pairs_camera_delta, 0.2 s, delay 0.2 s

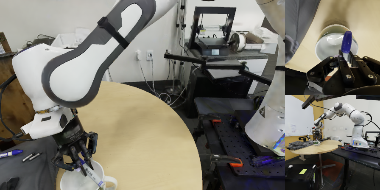R -160 210 513, 25 90 36, 64 -44 63, 18. Camera 568, 0 -82 -57

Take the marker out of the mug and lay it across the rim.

position x=+2 y=-1 z=-1 rotation rx=+0.1 ry=+0.3 rz=+0.2 grip=+19
